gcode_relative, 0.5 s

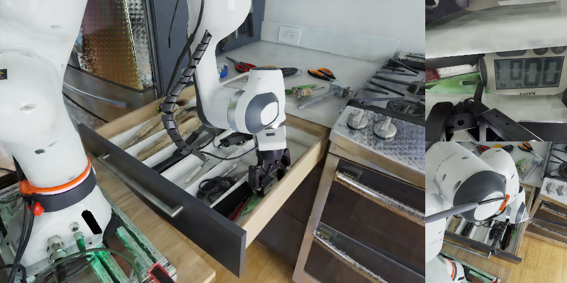R 438 -228 -145, -2 -19 -98, 100 -6 0, 88. Camera -63 -514 412, 56 59 -57, 72 -70 -2

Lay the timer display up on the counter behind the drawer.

G91 G1 X-0.6 Y-0.5 Z0.1 A0.2 B0.0 C-0.3 S47.6
